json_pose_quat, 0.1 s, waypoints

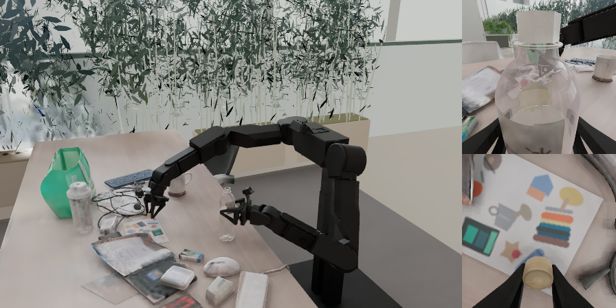R 809 -164 39, 36 17 -92, 43 -90 0, 28. L 556 67 131, 77 -64 0, -64 -77 0, 61. Base. Camera 1058 1422 887, -34 -88 -34, -93 36 0
{"right": {"position": [0.809, -0.164, 0.039], "rotation": [0.044, -0.955, -0.216, -0.198], "gripper": 0.028}, "left": {"position": [0.556, 0.067, 0.131], "rotation": [0.240, 0.663, -0.241, 0.666], "gripper": 0.061}, "base": [0.000, 0.000, 0.000]}

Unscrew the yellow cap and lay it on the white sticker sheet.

{"right": {"position": [0.811, -0.161, 0.025], "rotation": [0.044, -0.954, -0.222, -0.197], "gripper": 0.016}, "left": {"position": [0.556, 0.066, 0.131], "rotation": [0.240, 0.666, -0.241, 0.664], "gripper": 0.050}, "base": [-0.001, 0.000, 0.001]}
